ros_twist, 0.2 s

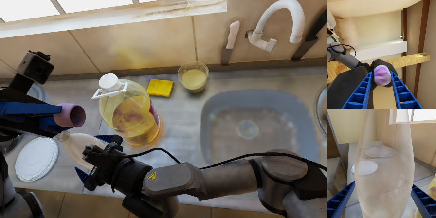R 283 369 170, 34 92 -18, 94 -34 -1, 100. L 256 204 487, -2 -99 16, -12 16 98, 37. Camera 150 1 706, 46 24 -86, 11 -97 -21

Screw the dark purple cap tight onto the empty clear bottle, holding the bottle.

right_twist: {linear: {x: 0.000, y: 0.000, z: 0.000}, angular: {x: 0.01, y: -0.03, z: -0.01}}
right_gripper: {position: 0.095}
left_twist: {linear: {x: 0.000, y: 0.000, z: 0.000}, angular: {x: 0.00, y: 0.00, z: 0.00}}
left_gripper: {position: 0.000}
